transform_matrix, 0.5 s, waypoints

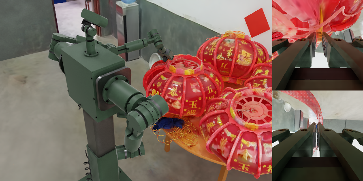R 366 231 208, 31 88 -35, -95 30 -10, 2. L 821 195 408, 69 32 -65, -40 92 3, 12. Base. Head 0 34. Camera -477 -974 1298, 52 64 -56, 77 -64 0
right matrix: -0.018 -0.949 0.315 0.366 -0.359 0.300 0.884 0.231 -0.933 -0.097 -0.346 0.208; gripper: 0.002
left matrix: -0.600 -0.401 0.692 0.821 -0.238 0.916 0.324 0.195 -0.763 0.029 -0.645 0.408; gripper: 0.012
base: 0.000 0.000 0.000
head: 0.001 0.588

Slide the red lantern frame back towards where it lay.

right matrix: -0.018 -0.949 0.314 0.366 -0.359 0.300 0.884 0.231 -0.933 -0.097 -0.347 0.208; gripper: 0.000
left matrix: -0.590 -0.450 0.670 0.809 -0.270 0.892 0.362 0.211 -0.761 0.032 -0.648 0.410; gripper: 0.000
head: 0.004 0.589
